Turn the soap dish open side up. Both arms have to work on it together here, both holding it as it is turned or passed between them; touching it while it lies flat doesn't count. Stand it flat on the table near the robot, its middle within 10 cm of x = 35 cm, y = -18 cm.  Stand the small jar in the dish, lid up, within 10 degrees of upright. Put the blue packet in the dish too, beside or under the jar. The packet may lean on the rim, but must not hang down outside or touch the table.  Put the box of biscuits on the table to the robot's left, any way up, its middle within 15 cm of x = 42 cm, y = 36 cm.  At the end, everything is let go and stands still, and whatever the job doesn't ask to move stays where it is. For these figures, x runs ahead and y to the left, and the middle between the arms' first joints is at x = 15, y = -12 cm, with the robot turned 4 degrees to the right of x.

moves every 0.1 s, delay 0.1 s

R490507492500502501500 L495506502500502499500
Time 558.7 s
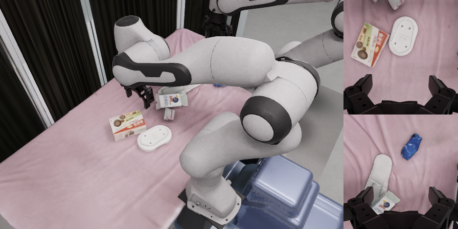C550 R548700525501600499578499437085e638613450 L468699430502600499576498435085e557613354

R480514484499504502500 L489513504501503499500
R465524472499506503492 L481522507501505498493
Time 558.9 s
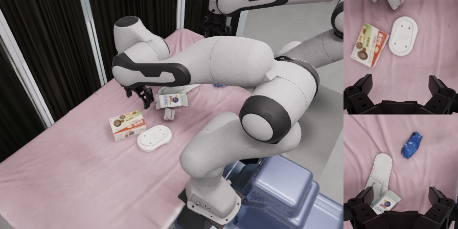C550 R546701523500600498576499435085e637613450 L467700431502600499575498433085e555612355

R457529468499508504492 L478526508501506498493
R453531465498508504491 L474530510502507498490
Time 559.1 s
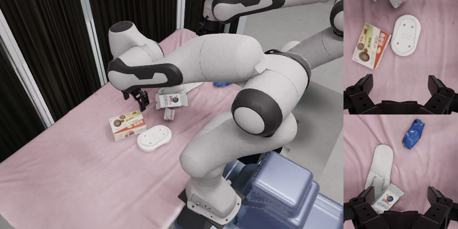C550 R538706517497600498573500432080e635611453 L463705432504600500572497430080e550610359

R454532465498508504500 L472532511502508498495
R453530466498508504490 L471533511502509497491
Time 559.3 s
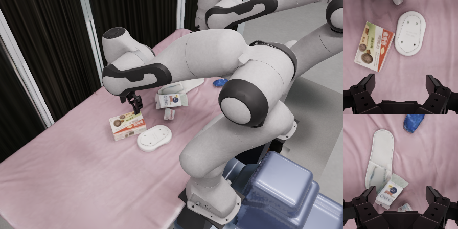C550 R529713509494600496569501427075e630609456 L458712434505600500568497426075e543607364

R453530464498508504495 L471532513502509497494
R453530464497509504492 L471532512503508497490
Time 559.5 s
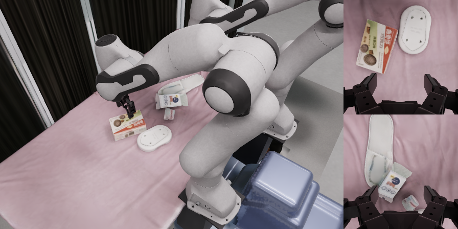C550 R519719502491600496564502423069e623607460 L452719436507600501562496422069e534606370

R453531465497509504495 L472533511503508497494
R453531465497508504490 L471533511503508497491
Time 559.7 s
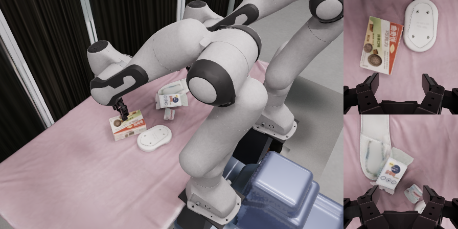C550 R509726494488599494559502419065e614606464 L446726438509600502557497418063e526605377

R452531464497508504495 L471533513503508498495
R452530465497509504491 L471533513503508498491
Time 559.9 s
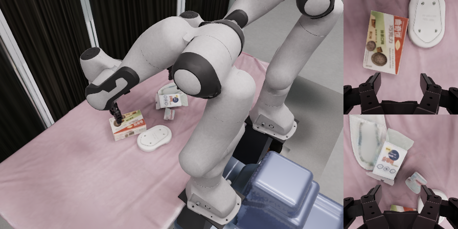C550 R500732486485599493554502416059e603606468 L440733440511599504552497415058e518607384

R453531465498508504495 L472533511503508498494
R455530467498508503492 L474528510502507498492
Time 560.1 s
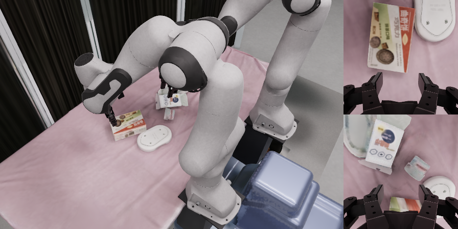C550 R490739479482598492548502412054e592608473 L435740442513599505547498412053e510609391

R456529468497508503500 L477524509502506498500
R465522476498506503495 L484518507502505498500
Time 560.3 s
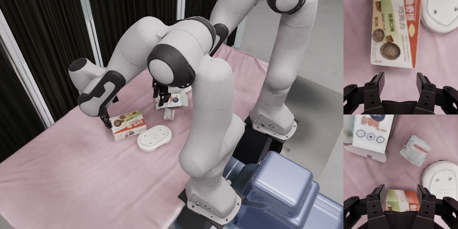C550 R481745472479597491543501410049e582611477 L430746444515599505542499409048e504612396

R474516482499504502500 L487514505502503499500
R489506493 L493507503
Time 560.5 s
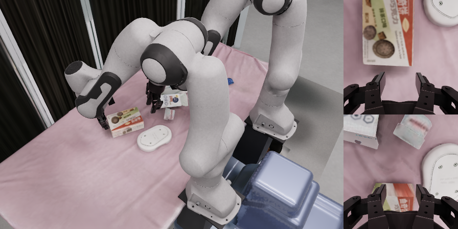C550 R474750467477597490539500408046e574615479 L426749445516599506539499408046e500614399

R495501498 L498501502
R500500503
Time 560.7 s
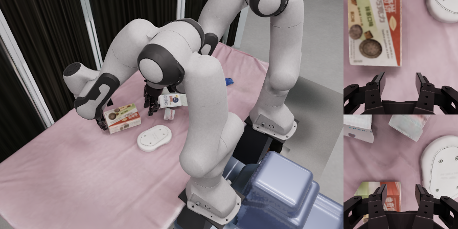C550 R472751465476597490538500408045e571616479 L425751446516599506538500408046e498615400

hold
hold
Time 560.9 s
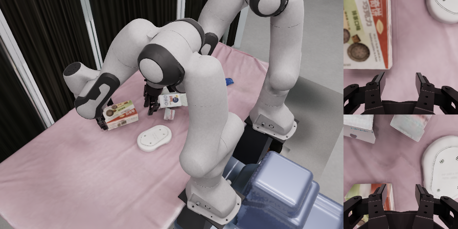C550 R472750465476597490538500408045e571616479 L425750446516599506538500408046e499615400

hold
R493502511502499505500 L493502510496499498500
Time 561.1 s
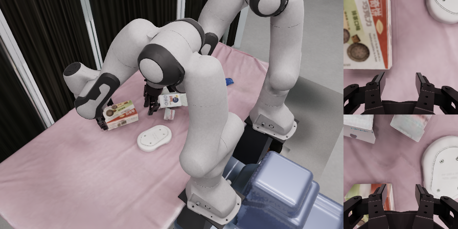C550 R472751465476597490538500408045e571616479 L425750446516599506538500408046e498615400

R485504523505498510500 L486503521492499496500
R476510536508497516500 L476507536487499494500
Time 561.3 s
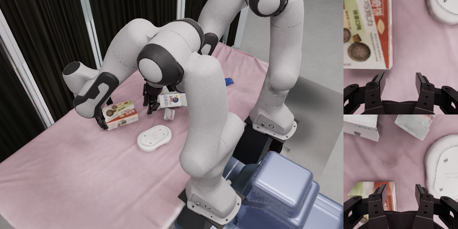C550 R470750469472596492539504408045e571616480 L424751448518598504539496408046e497617402

R471513540510496518500 L472509541485497493500
R479524525507497512500 L480521526490498496500
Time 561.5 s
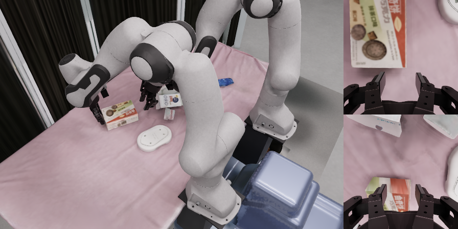C550 R465752477461592497541515410045e567619480 L420752456522597495540486410046e491623409

R490534509503499505500 L490531510495500499500
R490528495 L506529499
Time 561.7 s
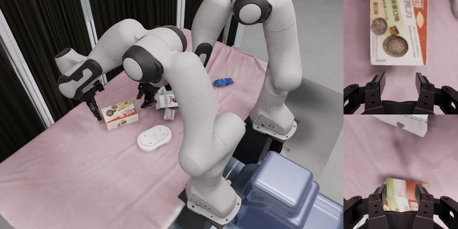C550 R462758481455589500541521411045e560623479 L416757461525596488540479411046e486630416

R486517496 L510518505
R485505495 L513505509
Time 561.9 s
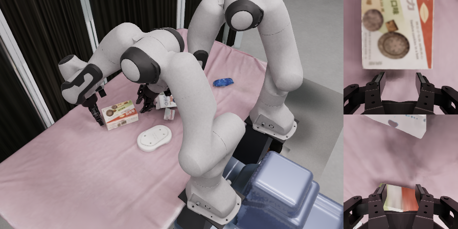C550 R460764480453589500541522412045e555627478 L418763461525596488540478411046e485632417

R485501494 L513501506
R489492495 L511492504
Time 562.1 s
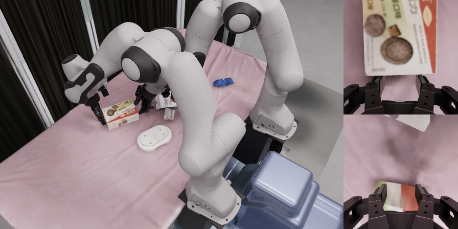C550 R458765480454589501541522412045e554629477 L419764462524596488540479411046e486632418

R490484495 L510485505
R491475495 L511477505
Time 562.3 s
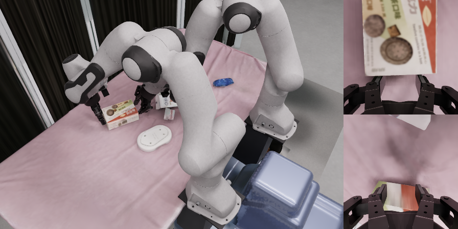C550 R458764480455589501541522411045e555628477 L419762462522597488541479411046e486631417

R492471494 L512477504
R492481495 L512487504
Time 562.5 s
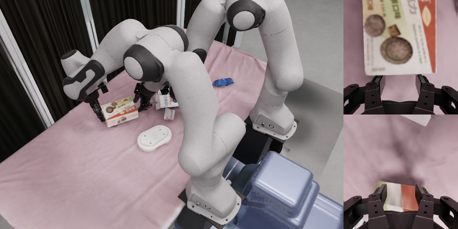C550 R458759480455589501541522411045e557626477 L419757462522597488541480411046e488629416

R492492495 L511498504
R492498495 L511504504
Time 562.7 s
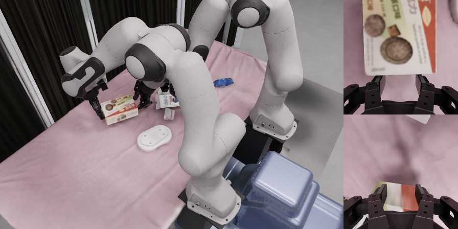C550 R458756480455589501541522411045e560624477 L419754462522597488541479411046e489628415

R491497495 L510502505
R491495495 L510500505
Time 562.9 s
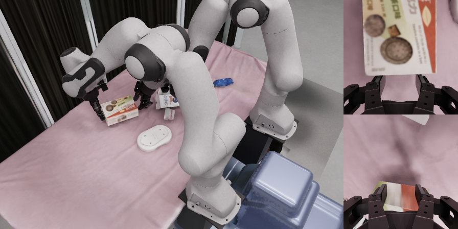C550 R458757480455590501541522411045e559624477 L419755462523597488541479411046e489628415

R491495495 L510500505
R491495495 L510500505
R491495495 L510500505
R491495495 L510500505
R491495495 L510500505
R491495495 L510500505
R491495495 L510500505
R491495495 L510500505
R490490491 L510495500501498498500
R489485488500498502500 L510490494501497498500
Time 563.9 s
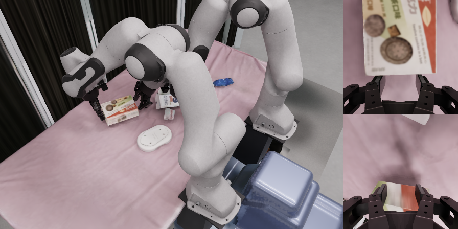C550 R458757480455589501541522411045e560624477 L419755461523597488541479411046e489628415

R488480480499494502500 L511485484500494498500
R488478476499492502500 L512484478500493498500
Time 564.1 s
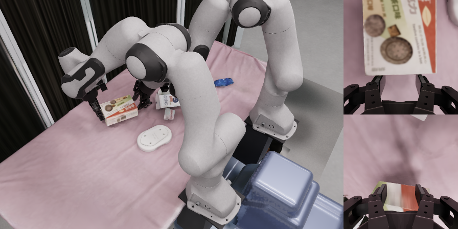C550 R457754478455589500543522413045e561623477 L419752458523597489544479412046e490626413

R487482471499488502500 L514487469500488498500
R486485466499485502500 L515490461501485498500
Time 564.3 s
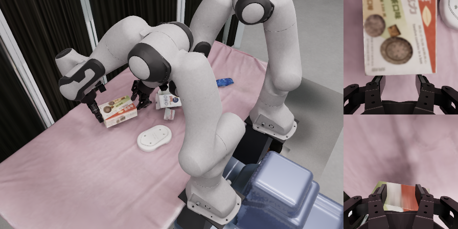C550 R456751474455589497549522416045e563622479 L419749452524597490549479416046e492622409

R485491460498483501500 L516495455502483498500
R485494459498483501500 L515498456502483499500
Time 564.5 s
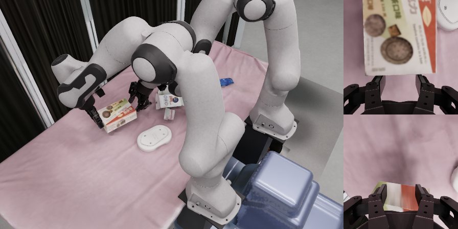C550 R455749467456589492559522422045e563621481 L421747441526596493559478422046e494619404

R486498456499485501500 L515501456501485499500
R487498453498487502500 L514501456501487499500
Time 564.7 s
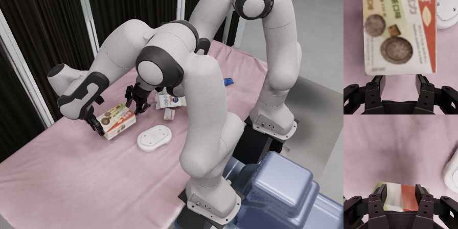C550 R453748460457589487568522430045e562623484 L422747430527596497568479430046e497616398

R489498448498489502500 L513502455501490499500
R490499446498491501500 L511502455501492500500
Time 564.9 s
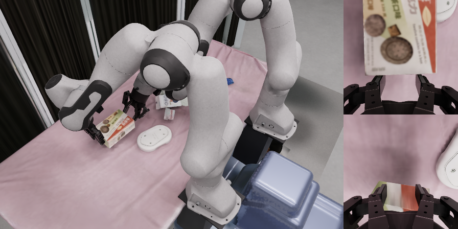C550 R452749452458589482574522437045e560624483 L424747419527596499574479437046e498614394

R492501443499495501500 L509504456500495500500
R493502441499497501500 L508505456501497499500
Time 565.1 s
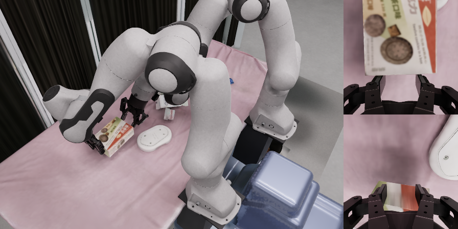C550 R451749442460589480578522441045e558625481 L425748407526596500578479441046e500612390

R495503439 L507505456
R495503438 L507506456
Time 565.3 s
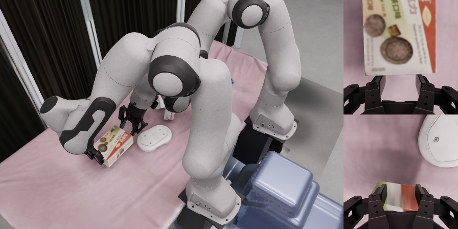C550 R451750431460589479579521442045e556627474 L426749396527596501579479442046e500612387

R495509443 L506510461
R495514448 L507516465
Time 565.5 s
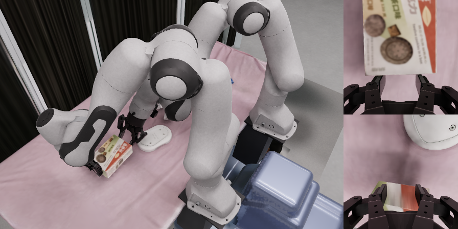C550 R451752420460589479579521443045e555628467 L426750385527596501579479442046e499612384

R494522464 L506526482
R494526477 L505531495
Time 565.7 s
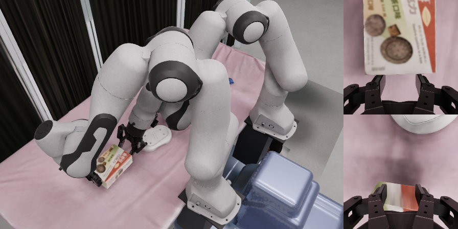C550 R452756411461590479579521443045e552631461 L426754376526596501579479442046e497613384

R493522489 L505528507
R493516491 L505521508
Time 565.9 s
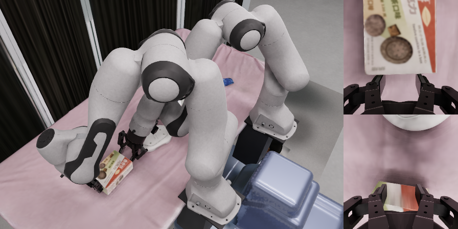C550 R452762409461590479579521442045e550635458 L426760375526597501579479442046e493615385

R496503495 L502509503
R501500500 L499503499
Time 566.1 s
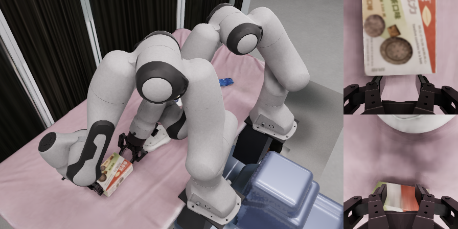C550 R451765409460589479579522443045e549637457 L426764374526597501579479442046e490617387

R505500505 L495500496
R508500509 L492500491
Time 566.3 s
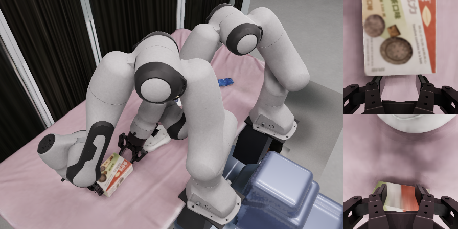C550 R452765410459589478579522442045e549637457 L426764374527596502579479442046e489617387

R505499507 L494501493
R501499502 L498501498
